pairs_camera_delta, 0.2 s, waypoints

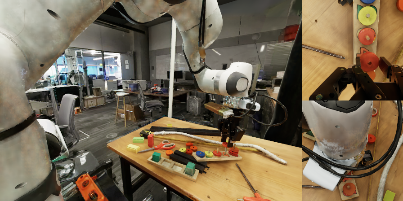R 341 190 594, -6 98 20, -13 -21 97, 35. Camera 398, -3 -98 -21

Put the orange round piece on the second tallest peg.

position x=+2 y=+0 z=+0 rotation rx=+0.6 ry=-0.1 rz=-0.3 grip=-35
